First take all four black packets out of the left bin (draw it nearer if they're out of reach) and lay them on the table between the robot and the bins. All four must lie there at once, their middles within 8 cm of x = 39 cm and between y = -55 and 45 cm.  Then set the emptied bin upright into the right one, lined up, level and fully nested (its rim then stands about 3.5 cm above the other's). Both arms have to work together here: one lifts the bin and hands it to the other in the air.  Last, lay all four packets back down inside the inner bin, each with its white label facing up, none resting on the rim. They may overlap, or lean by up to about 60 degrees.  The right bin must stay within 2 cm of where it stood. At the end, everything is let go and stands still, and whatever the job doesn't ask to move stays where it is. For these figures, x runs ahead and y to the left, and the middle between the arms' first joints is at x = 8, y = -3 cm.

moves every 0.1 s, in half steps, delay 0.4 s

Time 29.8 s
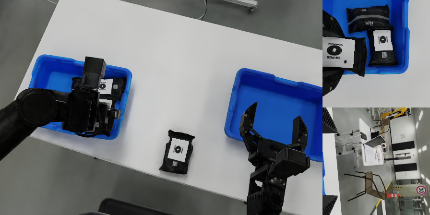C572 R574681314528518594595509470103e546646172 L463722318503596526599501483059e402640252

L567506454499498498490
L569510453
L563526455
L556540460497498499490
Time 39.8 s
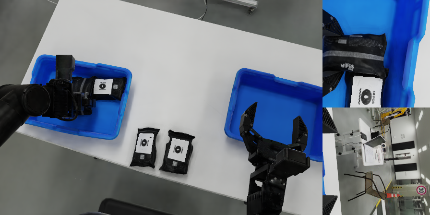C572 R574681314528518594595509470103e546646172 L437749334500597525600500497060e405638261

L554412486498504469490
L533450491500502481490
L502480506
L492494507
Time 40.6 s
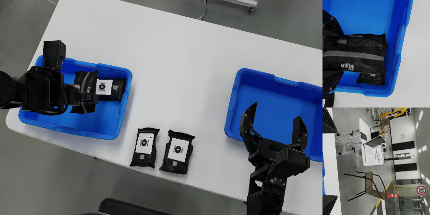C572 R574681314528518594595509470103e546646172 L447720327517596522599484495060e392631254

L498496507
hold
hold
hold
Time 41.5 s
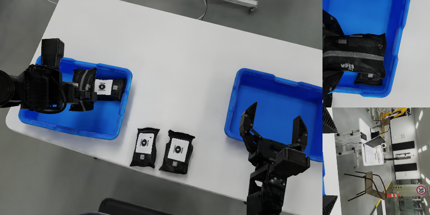C572 R574681314528518594595509470103e546646172 L446719329517596523599484496060e391631254

R470510487491478529500 L564482470495504468490
R470508487493480530500 L564484470493504468490
R473508488494480532500e553486495 L563484468493504468490
R475512488492480532500e559486499 L564484470493504468490
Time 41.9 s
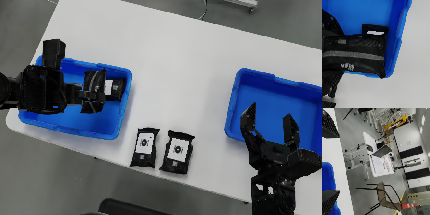C572 R569683313513526596594528480090e552645169 L457716326534592520594466494060e391631253

R475514488491480529500 L562486470494504470490
R475512489491480530500 L562486470493504468490
R478510491491480530500 L563484468493504468490
R480510492491482530500 L562486466494504470490
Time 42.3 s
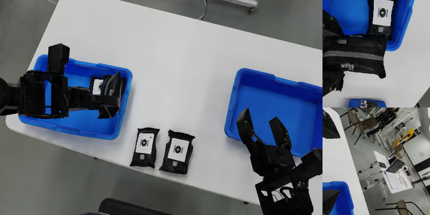C572 R562685310491532594586550491090e562643168 L470711321555582516583445493060e391632251

R478510491492482532500 L567486467493504468490
R478512491492482532500 L565486467493504468490
R478512493491482530500 L566486469493504468490
R477510493491480530500 L566482471493506468490
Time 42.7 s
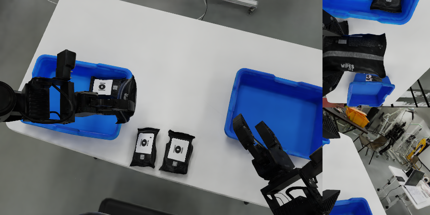C572 R555687307469533589573569500090e569641170 L482707316573567512568427493060e393635249

R477510493492480532500 L566482471493506468490
R475512494492482532500 L567480473493504468490
R474512492492482532500 L568482470493504468490
R472512493492480532500 L569482472495504468490
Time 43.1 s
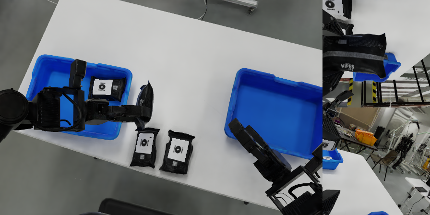C572 R549689305450528582553585504090e575642175 L495703311587549508550413494060e398638248

R477512495493482530500 L563482474494504470490
R480508498494484525500 L554484479493504475490
R482506498494488519500 L544488485495502480490
R492502501497494510500 L526492491499500490490
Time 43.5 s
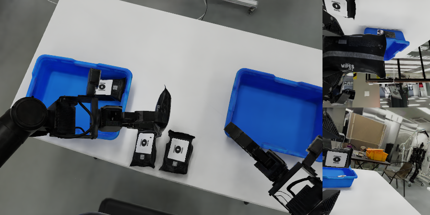C572 R543691302433518572530595505090e579643184 L508699305596528503529404496060e404642249

R494502500499494509500 L522494490499502490490
R490504497498494511500 L521494488499502490490
R491506499497494510500 L524496490497502491490
R491502499496494508500 L520492491499502490490
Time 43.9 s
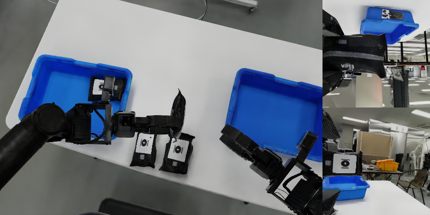C572 R539693301424509564514599503090e582643193 L517696302599513501513401498060e411645250

R492502501498494507500 L518494492499502492490
R492500501499496509500 L518496492498500494490
R492504501498496507500 L518496492498500494490
R493502498498496507500 L516496492497502492490
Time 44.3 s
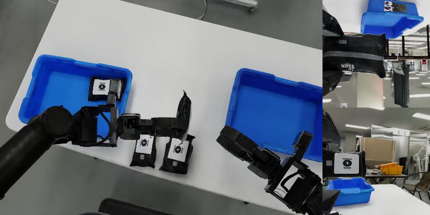C572 R537693300421505561507600501090e582644197 L520695300600506500506400499060e414646251

R496500501 L511498494
L506498498
L503498497
L502500495
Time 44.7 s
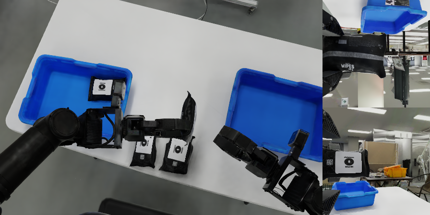C572 R536694300419501559501600500090e582644200 L523694299600502500502400500059e416647251

L502500495
L503500497
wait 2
R477500514
R457500528
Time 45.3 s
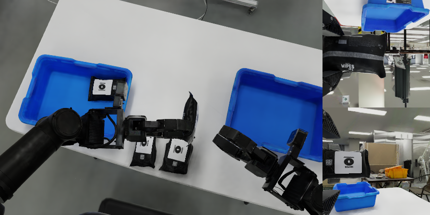C572 R536694300419500558500600500090e582644202 L524694299600500499500400500059e417647252

R450496532
R459496529
R468498524
R482498515
R487500511
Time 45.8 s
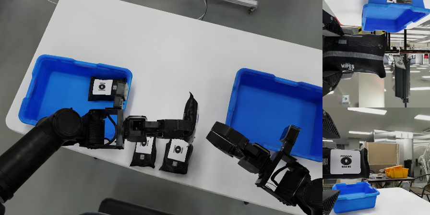C572 R530694303418501558500600500090e579645203 L524694299600500499500400501059e417647252

R487500513
R483500512
R487500511
R489500510
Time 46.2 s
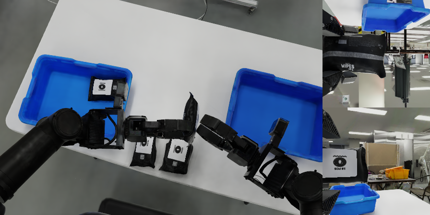C572 R524694307418500558500600500090e576646206 L524694299600500499500400501059e417647252

R489500510
R489500510
R492502507
R497502503
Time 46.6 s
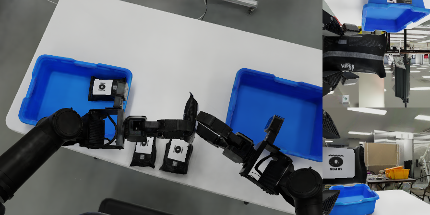C572 R521694309418500558500600500090e574647207 L524694299600500499500400501059e417647252

R499502503
R501502502499500498460
R500500500499500498460
R500498500500500500460
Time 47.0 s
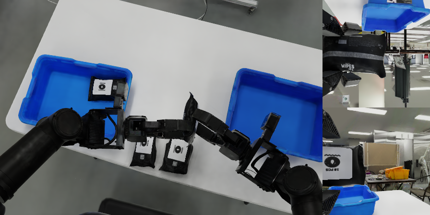C572 R520693310418500558500600500090e573647209 L524694299600500499500400501059e417647252

R502498499500500500460
R500500500500500500460
R500500500500500500460
R500500500500500500460 L501500497500500500526
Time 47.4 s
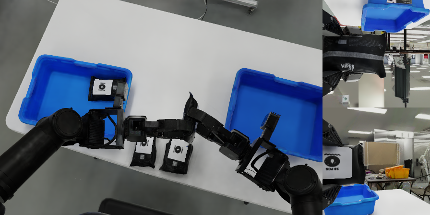C572 R520694310418501558501600500062e573647209 L524694299600500499500400500059e417647252

L499500498500500500526
L499500498500500500522
L499500503500498500510
L469500502
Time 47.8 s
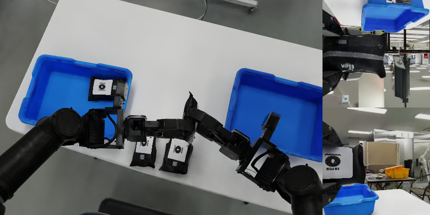C572 R520694310418501558501600500059e573647209 L524694299600500499500400500060e417647252

L440500504
L422506508503500503500
L422504508506502504500
R523504486500500494490 L428502518517510511500
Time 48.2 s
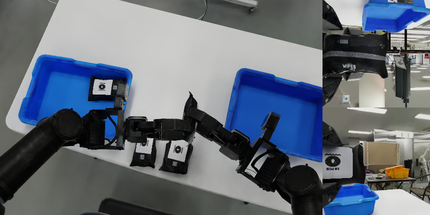C572 R520694310418501558501600500059e573647209 L524694298600500499500400501084e416647252

R545508472497500486490 L431504526525516519500
R562520464492502475490 L445496536532518521500
R562524466492502469490 L455496534532518519500
R560524467491500467490 L461494534532518519500
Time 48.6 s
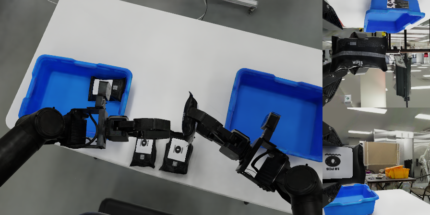C572 R520694310418501558501600500059e574647208 L511694299600501497501400497084e409643252

R559524469490500465490 L462496536532518519500
R559524469492500463490 L462494536532518519500
R557524468492500463490 L462494536532518519500
R557524468490500463490 L462494536532518519500
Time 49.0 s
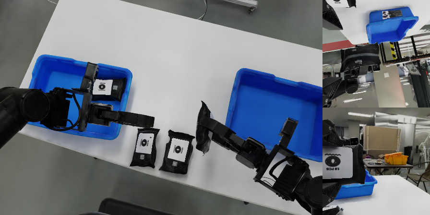C572 R531698304420519557519598495059e579645200 L500695304598517486513404476084e402637259

R557522470490500465490 L461498534532518519500
R557522470490500465490 L461500534531518517500
R557524470490500463490 L461502534531518517500
R557524470492500463490e521480476 L461506534532518519500
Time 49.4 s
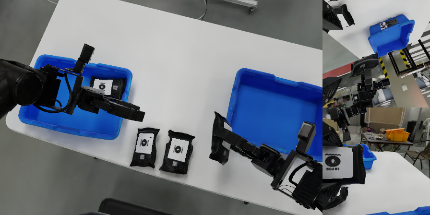C572 R542703298429543555545589488059e584642192 L493695309592534479521414454084e399631265

R557522470492500465490e519480476 L463508534532518519500
R556524466490498463490 L462510532529518517500
R555524469490500463490 L462512532529518517500
R556522472490500463490 L460516533532518519500
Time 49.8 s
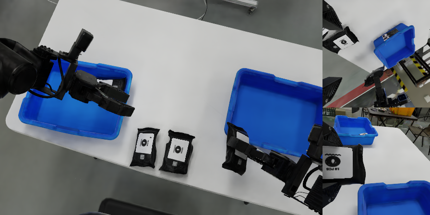C572 R553708293443564551566573482059e588639187 L485697315583550476524429434084e396626269

R555524470490500465490 L462518532532520519500
R557524470490500465490 L462524530530518519500e496494501
R557524470490500463490 L464526531529518517500e497498499
R552530472490498465490 L465530529529518516500
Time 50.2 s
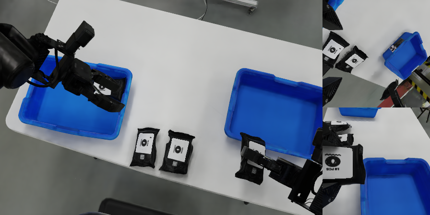C572 R565714287462580546583552477059e590636183 L477700321572566478522448418084e394622271

R545536472491498467490 L462536526527518518500
R542546473492500471490 L457538529530518519500
R535552478492500475490 L460536531529518517500
R525562479492500482490 L459538529527518518500
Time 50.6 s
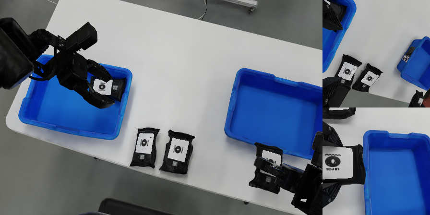C572 R577719281485590540593527474059e591635182 L470706327560579485516470406084e393620272

R519562487495500487490 L459538529530518519500
R510560492497500492490 L463536527527516518500
R504554494 L467530522522512514500
R503544497499500498490 L474524517517510511500
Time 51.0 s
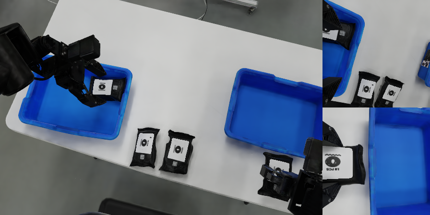C572 R585728277504594535596506473059e590636182 L462714333548588496505492400084e392620272

R504524499 L484514508508506506500
R500518500 L486512507508506506500
R503520503 L485512511511506507500
R502522499 L484512508508504506500
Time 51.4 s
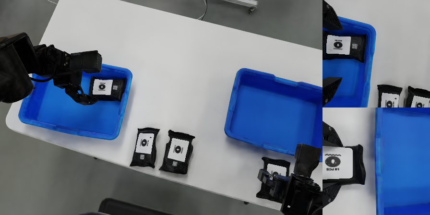C572 R588739275509594533596500474059e587638184 L456720339537592508494511401084e392620271

R500518500 L486510507506504504500
R501516502 L486510507506504504500
R503516501 L488510508508504506500
R503514501 L490508508508504504500
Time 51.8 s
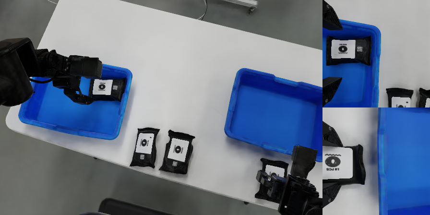C572 R588744275509594533596500474059e586639185 L454723340534593512489517402084e392620271

R503512501 L492508503505504502500
R501508502500500500528 L492506503
R503504501499500498528 L496502499
R502502499499500498524
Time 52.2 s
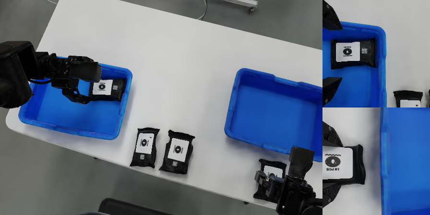C572 R588747275509594533596500474059e586640186 L452725342531594516486521403084e392620271

R502500499500500500510
L496500501
hold
hold
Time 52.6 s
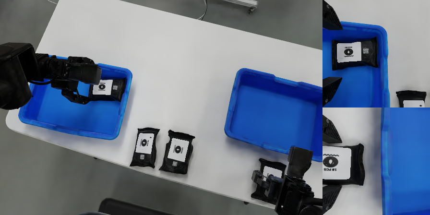C572 R587748275510594533596500474080e585640187 L451725342531594517484523404084e392621271

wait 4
R502470499 L503524503
R500440500 L509546508
R504452505 L513536502
R501452502 L521534506
R498440494 L520544510
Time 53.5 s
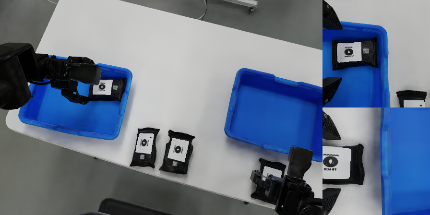C572 R587747275509594533596500473085e585640187 L450726342531594517484523404084e393621271

R503450501 L518534504
R505452496 L521534506
R501440489 L521542512
R506452498 L521534506
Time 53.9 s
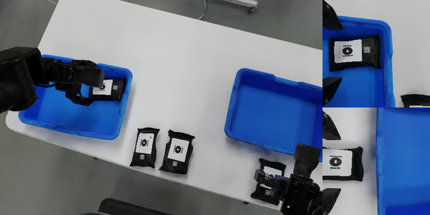C572 R587737275509594533596500473085e588638183 L451734344530594517484523404084e398625272

R506456494 L523530507
R504454486 L520532510
R507452489 L521534506
R506474494 L516518505
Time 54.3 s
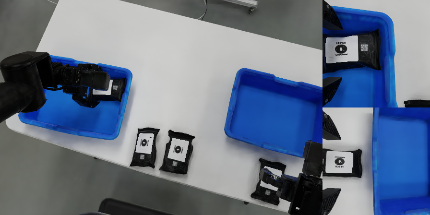C572 R588726274509594533596500473085e590635180 L454743344530594517484523404084e406629274

R504480492 L511506502
R501476491 L508498504
R504476492 L507498502
R502480495 L507498502
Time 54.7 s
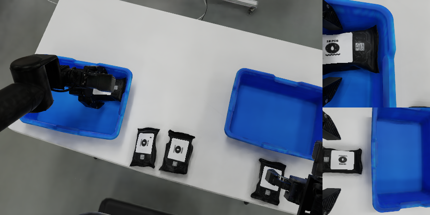C572 R589718272509594533596500473085e591633177 L456749346531594517484523404085e413632276

R502484495 L507498502
R501484497 L507498502
R502486495 L503498501
R501486496
